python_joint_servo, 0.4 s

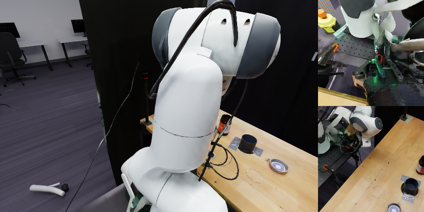R joints 14 6 15 -158 10 125 4, 153 132 52, -62 -16 -77, -29 96 3, 24. Camera -148 -168 722, 47 71 -53, 83 -55 0
arm.servo_j([0.248, 0.100, 0.268, -2.763, 0.168, 2.179, 0.071])
arm.gripper.move(0.024)

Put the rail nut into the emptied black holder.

arm.servo_j([0.261, 0.092, 0.276, -2.815, 0.171, 2.228, 0.104])
